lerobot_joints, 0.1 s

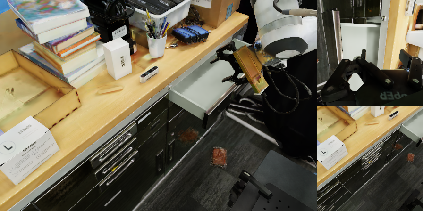R joints -35 5 -1 -140 91 150 -34, 480 -275 394, 69 13 -71, 71 5 70, 70. Camera 165 355 935, 47 -50 -73, -73 -69 0
{"j1.pos": -35.1, "j2.pos": 4.7, "j3.pos": -1.1, "j4.pos": -140.4, "j5.pos": 90.9, "j6.pos": 149.6, "j7.pos": -33.8, "grip.pos": 83}

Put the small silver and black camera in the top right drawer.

{"j1.pos": -31.7, "j2.pos": 5.6, "j3.pos": 1.4, "j4.pos": -132.1, "j5.pos": 65.9, "j6.pos": 144.9, "j7.pos": -1.3, "grip.pos": 94}
